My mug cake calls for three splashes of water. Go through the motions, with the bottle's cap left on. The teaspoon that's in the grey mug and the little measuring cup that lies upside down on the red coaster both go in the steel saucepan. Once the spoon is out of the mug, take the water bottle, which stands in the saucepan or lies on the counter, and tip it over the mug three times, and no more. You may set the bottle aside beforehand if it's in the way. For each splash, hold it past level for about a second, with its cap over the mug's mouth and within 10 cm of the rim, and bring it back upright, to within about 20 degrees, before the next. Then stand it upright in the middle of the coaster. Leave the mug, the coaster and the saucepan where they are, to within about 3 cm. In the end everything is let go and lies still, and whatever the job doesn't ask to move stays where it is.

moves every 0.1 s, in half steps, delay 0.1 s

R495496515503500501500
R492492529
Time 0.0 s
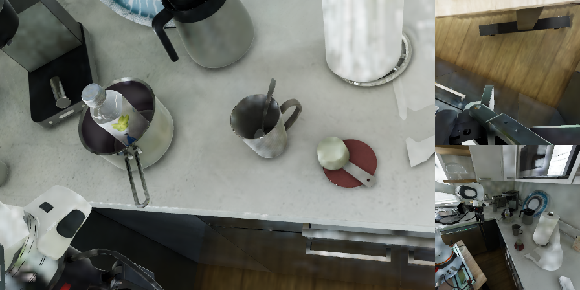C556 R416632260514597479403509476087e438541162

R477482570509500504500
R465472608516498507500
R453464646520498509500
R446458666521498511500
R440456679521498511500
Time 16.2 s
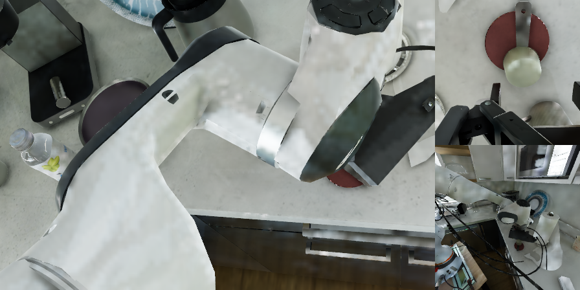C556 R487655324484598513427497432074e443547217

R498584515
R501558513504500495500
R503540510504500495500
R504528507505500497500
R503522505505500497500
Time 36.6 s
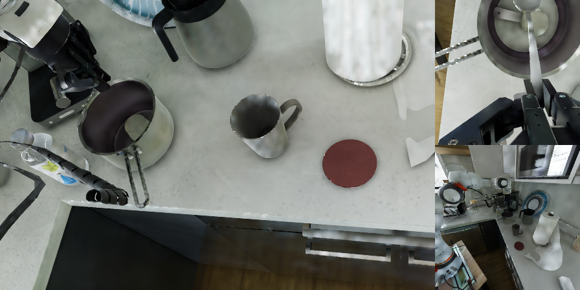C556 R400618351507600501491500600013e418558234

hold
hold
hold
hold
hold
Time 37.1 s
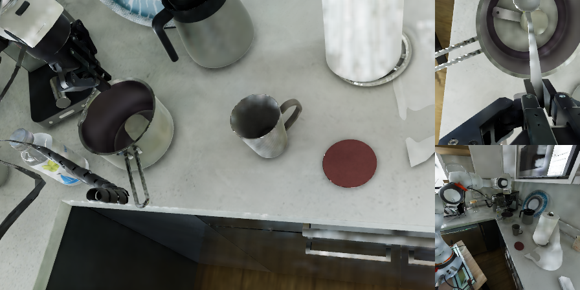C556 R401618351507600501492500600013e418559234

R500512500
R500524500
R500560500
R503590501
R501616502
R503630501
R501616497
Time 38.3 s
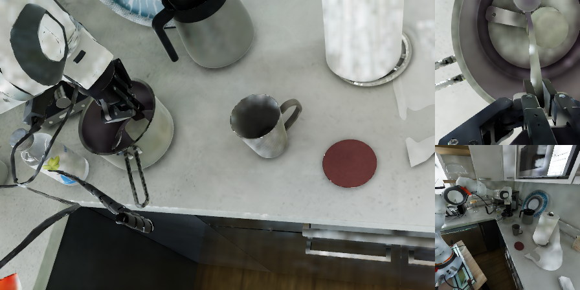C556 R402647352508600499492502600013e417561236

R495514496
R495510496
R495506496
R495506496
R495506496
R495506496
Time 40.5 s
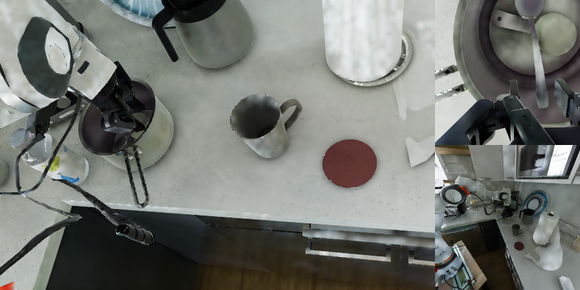C556 R401649351507600501491500600042e417559234

R505424504500490493500
R504386502501482486500
R489362490502464473500
R474354481506452464500
R440384459511442456500
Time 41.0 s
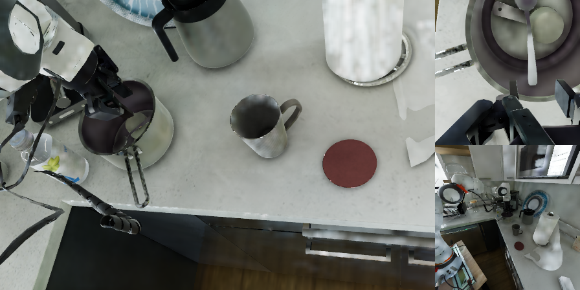C556 R400631351515599505480498598042e416556230

R416416443512436451500
R405456429517432450500
R405482420520428448500
R408494422528426453500
R413498422531426455500
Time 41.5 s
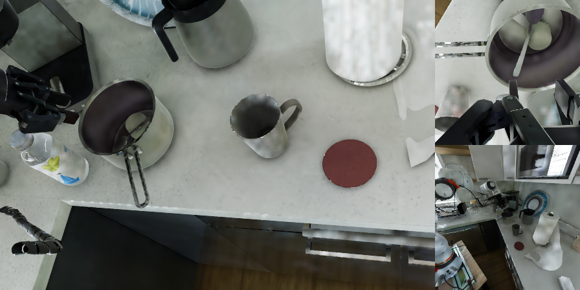C556 R380620341538588529441499581042e413550217

R416498420537428461500
R416496420539428464500
R412500418542428470500
R411504416543430474500
R422540426544432480500
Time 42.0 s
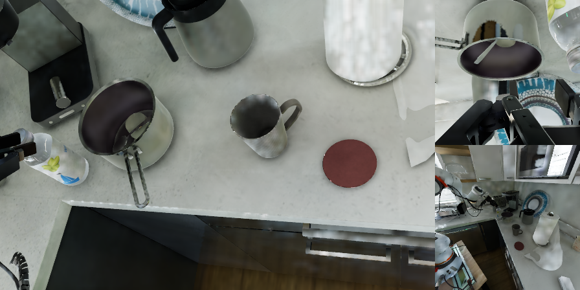C556 R359620328534565568411500545042e416543204

R433572436545434485500
R461606456540440489500
R481626472535446493500
R493606485525462494500
R499582498515474498500
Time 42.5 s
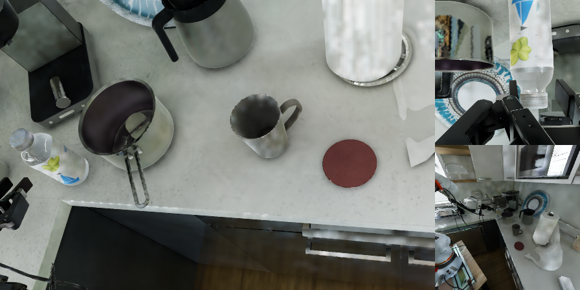C556 R350637319509540591400500509042e418542199

R498544508506486499500
R494516513504492500500
R495500515
R495496515
R497496514
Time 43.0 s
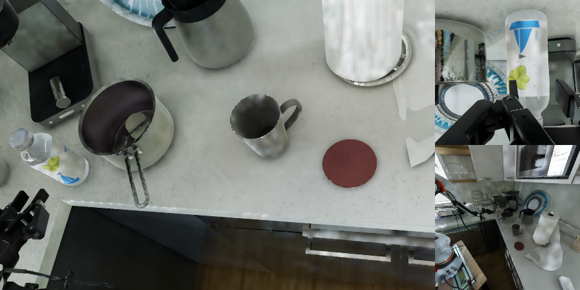C556 R350643318504538592400500505042e416543201

R497498514
R498498513
R498500513
R496500509
R494502506
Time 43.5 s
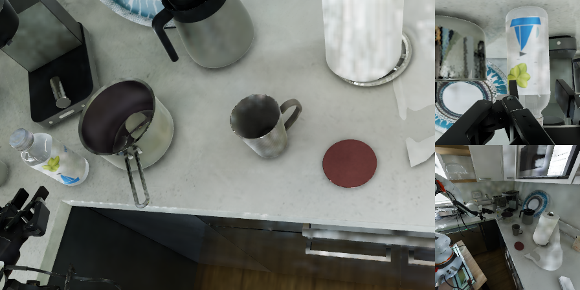C556 R351642320503537593400500504042e416543202

R495502503
R496502500
hold
hold
hold
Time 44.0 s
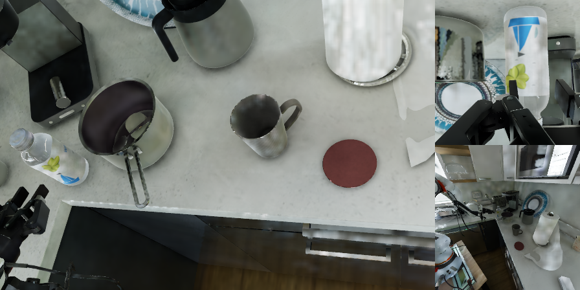C556 R350643320503537593400500503042e416543202

hold
R501504509500500500540
R501508518500500500540
R502518546500500500540
R502528569500500500533
R503538590500500500524
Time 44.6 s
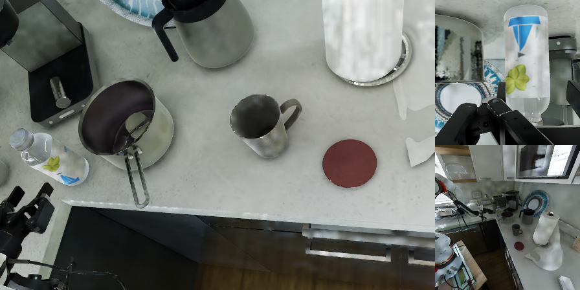C556 R350644324503537593400500503072e414544205

R502546604498500501515
R501544593498500501505
R498538581
R495528557
R493518542
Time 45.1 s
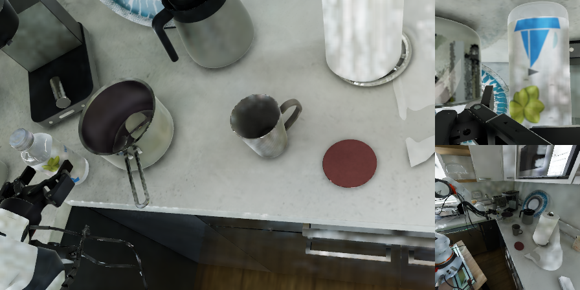C556 R352650339503537593400501503087e408549214

R494512529
R496508524
R498504515
R500502512
R501502506
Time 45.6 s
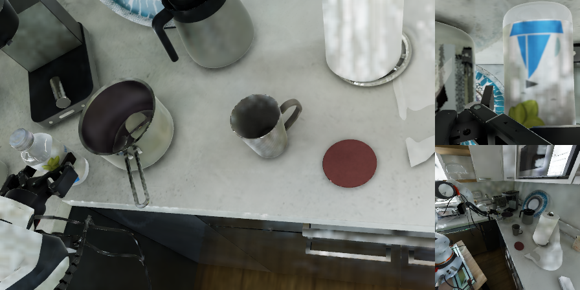C556 R351652343503537593400501503087e406552218

R503502505
R502502503
R502502503
hold
hold
hold
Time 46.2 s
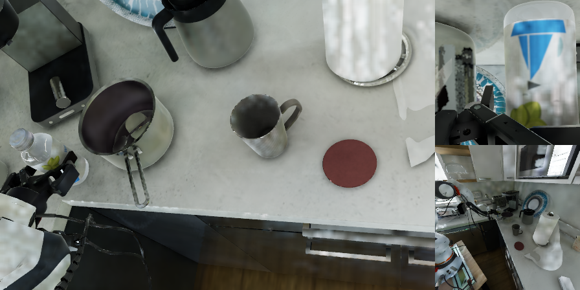C556 R351652343503537593400500503087e406552218

hold
hold
hold
hold
hold
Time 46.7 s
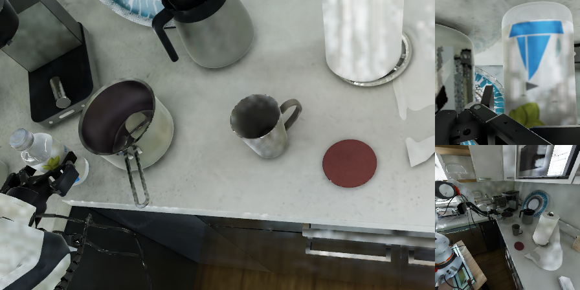C556 R351652343502538593400500503087e406552218

hold
R503498501500500500460
R503498501500500500460
R500498500500500500460
R500498500500500500460
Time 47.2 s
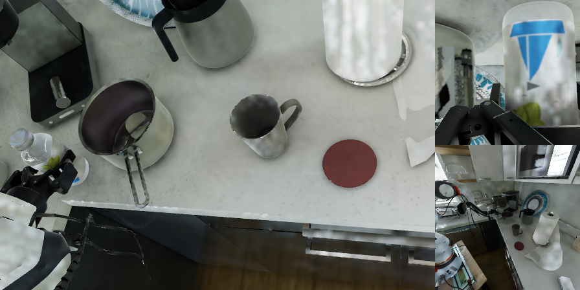C556 R351652343503538593400500503065e406552218

R499498498500500500460
R500498500500500500460
R500482500500502500460
R502466499500502500460
R502420499500506500490
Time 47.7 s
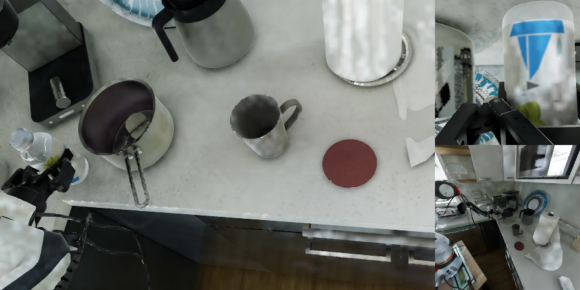C556 R350651344502537593400499503062e407551217

R504378495499512498490
R508336490498518497490
R512312488498522497490
R550328482498526497490
R585356479497528495490
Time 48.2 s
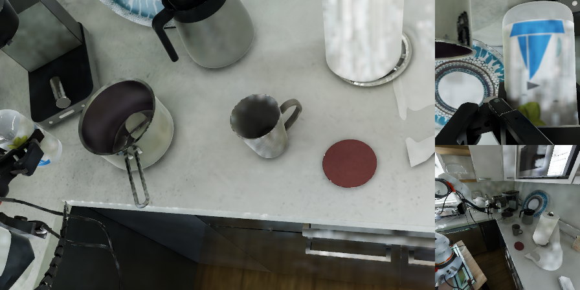C556 R350624345511537592401497512062e413546210

R638410472497532495490
R677454467494536494490
R705490460494540494490
R713504455492542495490
R713508450493542497490
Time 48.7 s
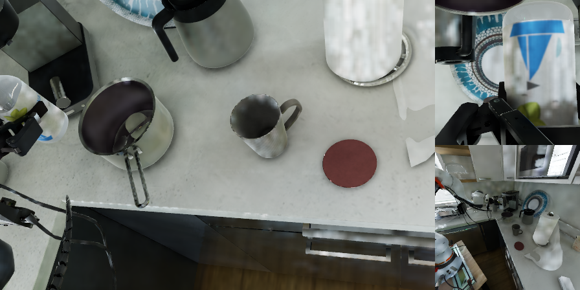C556 R377611345530535589405498532062e422542201

R709506448493542497490
R707506447495544499490
R707506447494544501490
R704508446494544501490
R702508447495544503490
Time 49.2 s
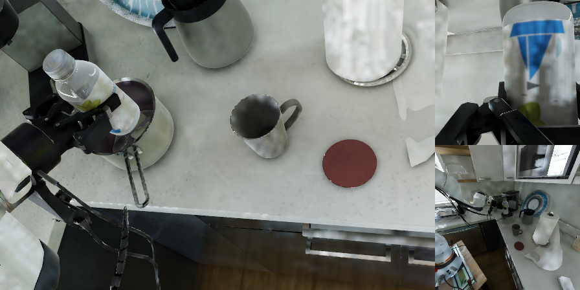C556 R415611341551536578416499555062e430539195

R700508448497544502490
R696508449497542502490
R694510450497540502490
R692510451495540503490
R691512452497536502490
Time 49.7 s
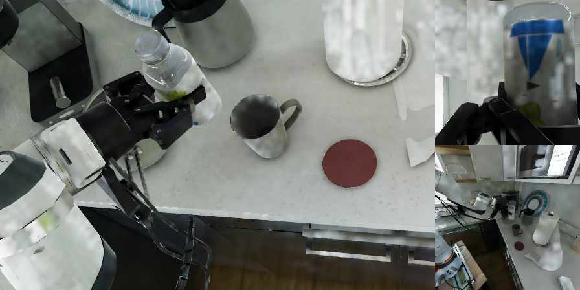C556 R452611337568536563432499574062e435539192

R687514454497534502490
R655544459497528502490
R621572468496520500490
R569586479497514502490
R532586487498510501490
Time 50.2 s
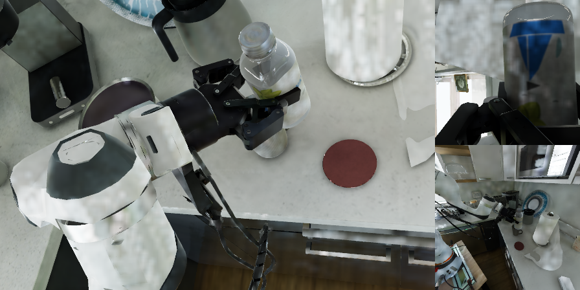C556 R481617331578537550446500584062e437539193

R510562494
R501536495
R501516495
R501506495
R501502495
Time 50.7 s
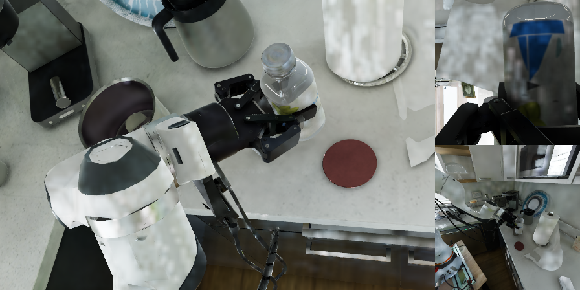C556 R482624331579537548448500586062e436540198

R501502495
R501502495
R501502495
R501502495
R501502495
R501502495
R499502494
R500502496
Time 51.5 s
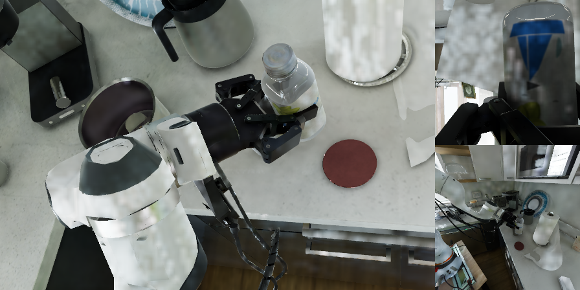C556 R482625331579538548448500586062e436540198

R500500496
R501498497
R501496497
R501496497
R501496497
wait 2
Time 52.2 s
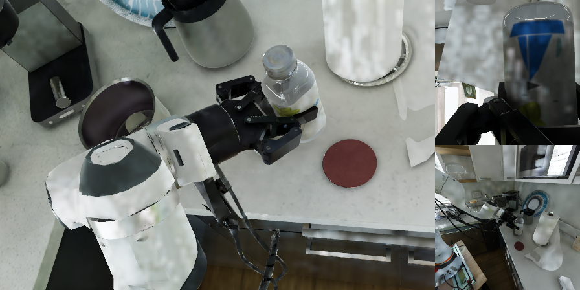C556 R482625331580537548449500586062e436540198

hold
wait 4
R500500500485492490490
R500500500471486483490
R500500500443472467490
R501498502423462453490
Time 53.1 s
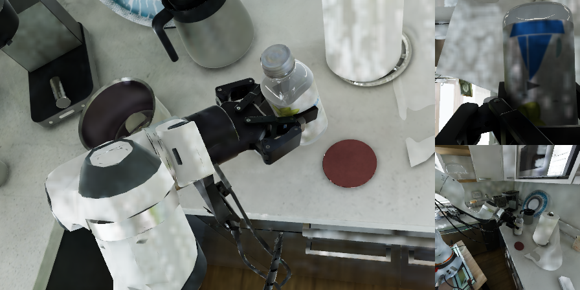C556 R482625330579537548445513582062e436540198

R501498502402454443490
R499498503391448435490
R499498503383444431490
R499498503379442428490
R499498503379442428490
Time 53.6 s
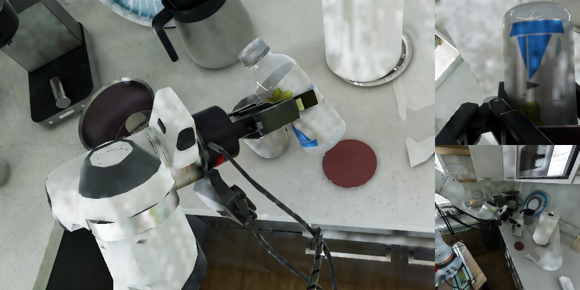C556 R482624330580538548445577532062e436540198

R499498503379442428490
R499500503384444432490
R499500503391446435490
R499500503409456447490
R498500504427464458490
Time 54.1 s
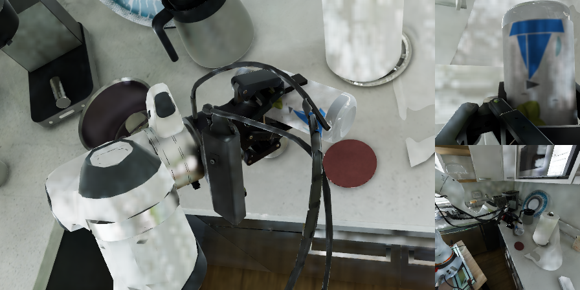C556 R482624330580538547485588456062e436540198

R498500504454478474490
R498500504475486485490
R499500503487492494490
R500500504493496497490
R500498504
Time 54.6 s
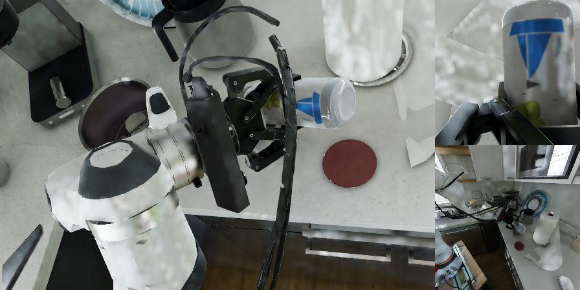C556 R482624330580537547498580439062e436540198

R500498504
R500498504
R502498503
R502500503513506511490
R500500504528512518490
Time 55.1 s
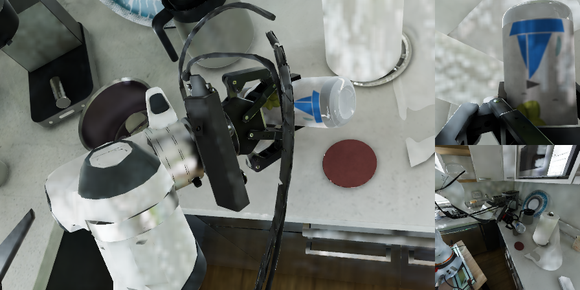C556 R482624330580537547499579439062e436540198

R499500505557526536490
R496502505581536549490
R496504505601546563490
R496504505613552570490
R499504505619554573490
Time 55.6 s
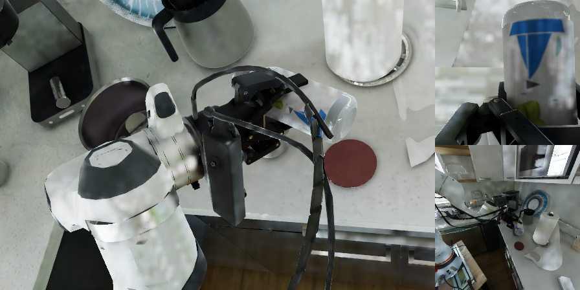C556 R482624330580537547465593485062e436540197

R497504507623556575490
R497504507623558575490
R496504505626558576490
R496502505619556573490
R498502504614552569490
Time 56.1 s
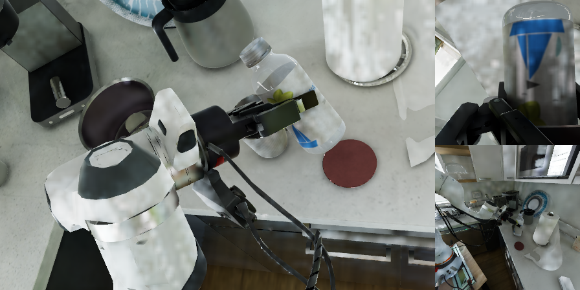C556 R482624330580537548439549563062e436540197

R498502504594544558490
R499504503575536546490
R499504503534516521490
R499504503498500501490
R499504503458480477490
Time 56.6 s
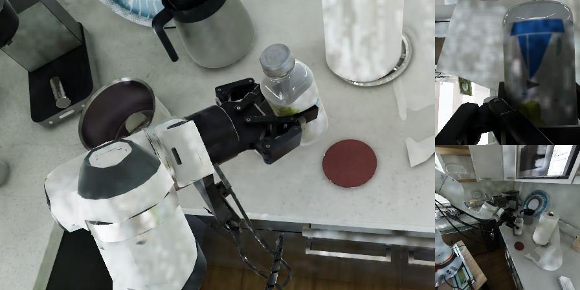C556 R482624330580537548446507584062e436540197

R499504503428466459490
R499504503406456445490
R499504503393450436490
R498504504385446434490
R498504504383444431490
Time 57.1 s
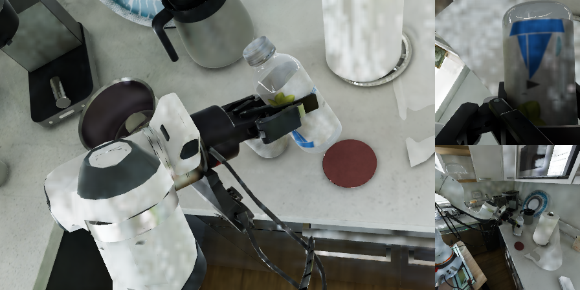C556 R482624330580537548441565547062e436540197

R500504504380444430490
R500504504379442428490
R499506505384444432490
R499506505389448437490
R499506505409456447490
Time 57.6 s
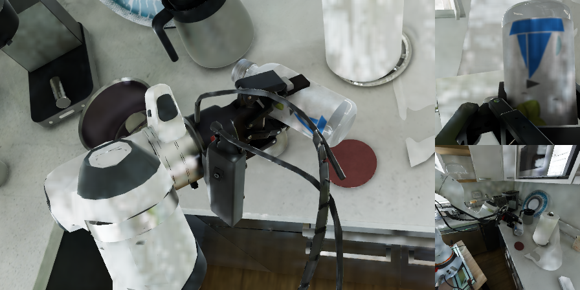C556 R482623330580537547477592467062e436540197

R498506504428466459490
R498506504455478476490
R496506505477488488490
R498508504488494496490
R498508504
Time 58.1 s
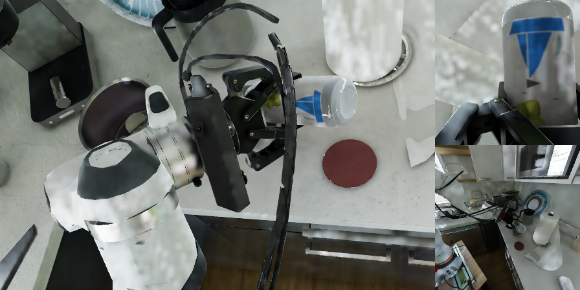C556 R482623330580537547499579439062e436540197

R498508504
R498508504
R498506504
R499506503
R499506503515508510490
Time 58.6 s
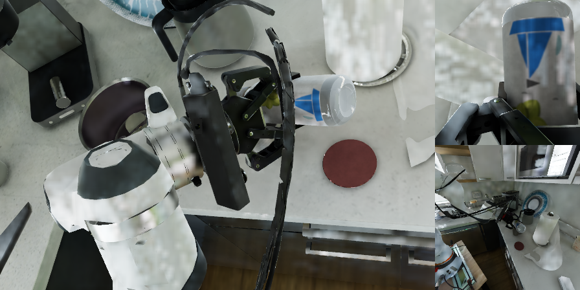C556 R482623330579538548500578438062e436540197

R501504502529514517490
R499504503557528536490
R499504503578538548490
R499504503599548559490
R499504503610552566490
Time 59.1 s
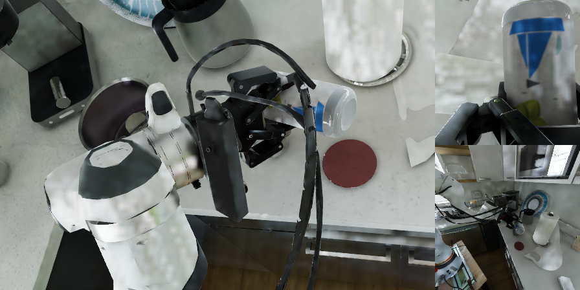C556 R482624330579538548475592469062e436540197

R499502503617556569490
R499502503619558573490
R499502503621558572490
R501502502622558573490
R499502503617556569490
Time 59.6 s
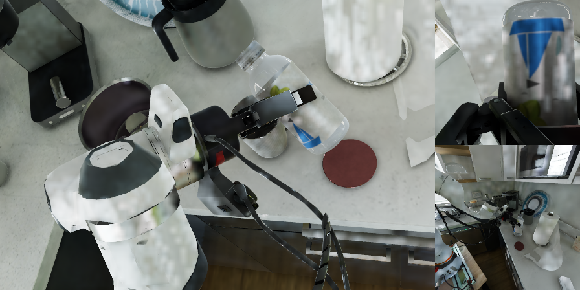C556 R482624330579538548440564548062e436540197

R501502502610554566490
R499502503592544554490
R501502502574536544490
R499502503547524528490
R499502503525514515490
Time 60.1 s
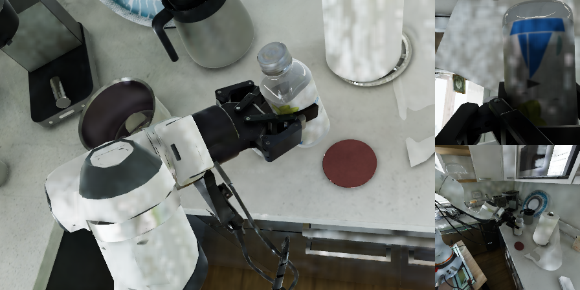C556 R482624330579538548446506584062e436540197

R499502503514508508490
R501502502508506505490
R501502502504504502490
hold
hold
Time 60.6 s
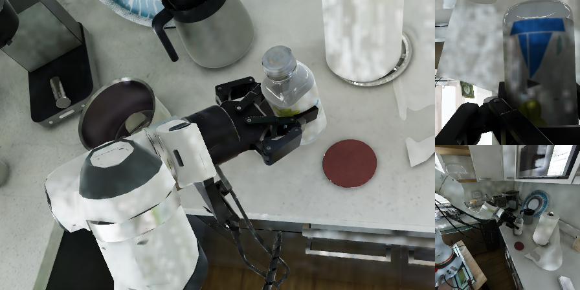C556 R482624330579538548447501585062e436540197

hold
hold
hold
hold
hold
